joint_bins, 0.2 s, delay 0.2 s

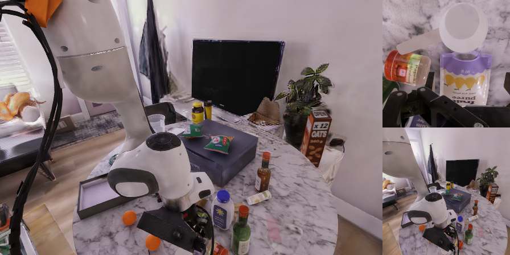R joints -20 26 2 -150 33 183 -64, 385 -183 47, 9 -5 -99, -21 97 -7, 88. Camera 150 -427 588, 66 59 -47, 64 -76 -6

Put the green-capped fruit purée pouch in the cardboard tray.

127 131 129 130 128 130 127 255
